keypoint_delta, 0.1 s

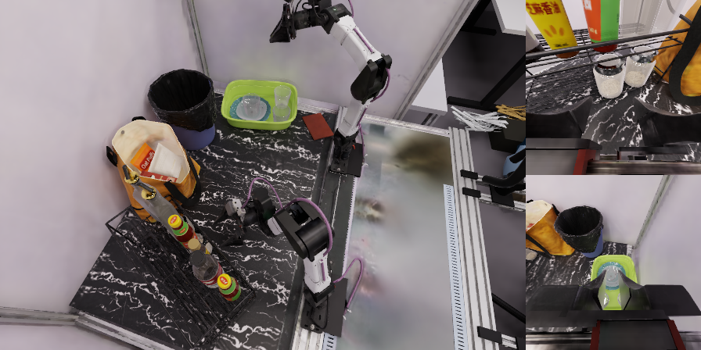R 36 568 951, -96 27 10, 11 1 99, 23. L -152 885 297, -92 6 -38, -38 0 92, 85. Camera 972, 0 86 52, 100 0 0

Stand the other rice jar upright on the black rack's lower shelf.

R500500500500500495501500504 L511497495499505495509497490
